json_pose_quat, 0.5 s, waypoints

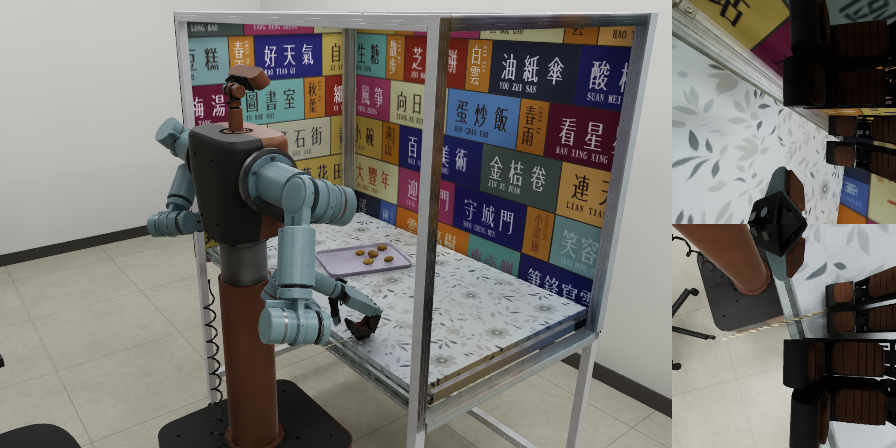R 147 -305 23, -41 25 -88, -63 62 47, 39, tips -73 -73 108, -78 -121 115, -57 -135 114, -14 -82 62, 6 -92 53. L 356 412 149, 31 1 -95, 69 68 24, 39, tips -73 77 105, -76 124 112, -54 139 112, -12 82 61, 8 92 53. Camera -723 -1440 851, 56 76 -34, 81 -59 0
{"right": {"position": [0.147, -0.305, 0.023], "rotation": [0.143, 0.387, -0.888, -0.203], "gripper": 0.039, "thumb": [-0.073, -0.073, 0.108], "index": [-0.078, -0.121, 0.115], "middle": [-0.057, -0.135, 0.114], "ring": [-0.014, -0.082, 0.062], "little": [0.006, -0.092, 0.053]}, "left": {"position": [0.356, 0.412, 0.149], "rotation": [0.141, 0.394, 0.906, 0.069], "gripper": 0.039, "thumb": [-0.073, 0.077, 0.105], "index": [-0.076, 0.124, 0.112], "middle": [-0.054, 0.139, 0.112], "ring": [-0.012, 0.082, 0.061], "little": [0.008, 0.092, 0.053]}}

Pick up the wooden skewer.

{"right": {"position": [0.141, -0.304, 0.023], "rotation": [0.141, 0.383, -0.890, -0.205], "gripper": 0.040, "thumb": [-0.073, -0.074, 0.108], "index": [-0.078, -0.120, 0.115], "middle": [-0.056, -0.134, 0.113], "ring": [-0.014, -0.081, 0.062]}, "left": {"gripper": 0.041}}
